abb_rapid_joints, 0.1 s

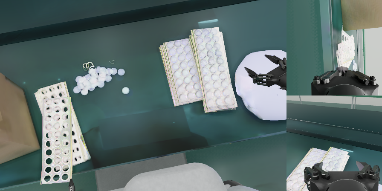R joints 41 -33 -69 115 66 -34 -32, 416 -468 251, 77 28 -57, 35 -94 1, 89. L joints 143 -70 -33 -118 -106 -11 37, 147 280 31, 95 3 -30, 30 -4 95, 1. Camera 116 -1 1208, 26 -5 -96, -19 -98 0
T_ROB_R: MoveAbsJ [41.1,-33.3,-69.4,114.9,66.1,-33.7,-32.4], vmax, fine, tool0;
T_ROB_R: g_MoveTo 89.4;
T_ROB_L: MoveAbsJ [143.0,-69.6,-32.7,-118.3,-105.9,-11.0,36.8], vmax, fine, tool0;
T_ROB_L: g_MoveTo 1.4;

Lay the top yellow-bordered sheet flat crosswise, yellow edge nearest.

T_ROB_L: MoveAbsJ [144.3,-69.2,-33.0,-119.7,-106.1,-11.7,36.5], vmax, fine, tool0;
T_ROB_L: g_MoveTo 0.0;
